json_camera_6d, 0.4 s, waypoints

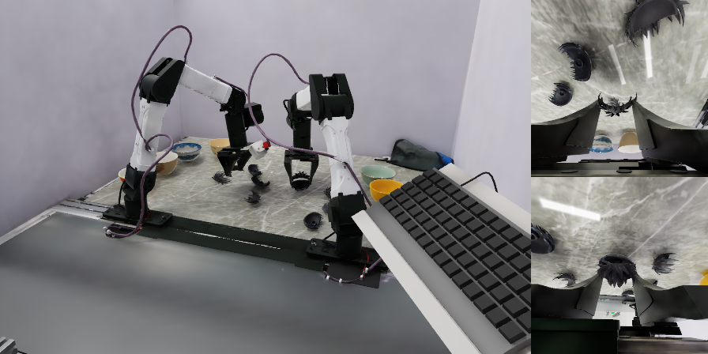R 116 5 1341, 1 92 40, 100 2 -8, 60. L -100 -24 1369, 14 95 28, -60 31 -73, 61. Camera 592, 0 -92 -40
{"right": {"position": [0.116, 0.005, 1.341], "rotation": [0.078, -0.398, 0.914, 0.997, 0.019, -0.077], "gripper": 0.060}, "left": {"position": [-0.100, -0.024, 1.369], "rotation": [0.783, 0.062, -0.619, -0.605, 0.307, -0.735], "gripper": 0.061}}

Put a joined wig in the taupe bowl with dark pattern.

{"right": {"position": [0.265, -0.053, 1.262], "rotation": [0.328, -0.379, 0.865, 0.945, 0.125, -0.303], "gripper": 0.054}, "left": {"position": [-0.059, -0.081, 1.436], "rotation": [0.982, -0.139, -0.125, -0.060, 0.396, -0.916], "gripper": 0.054}}
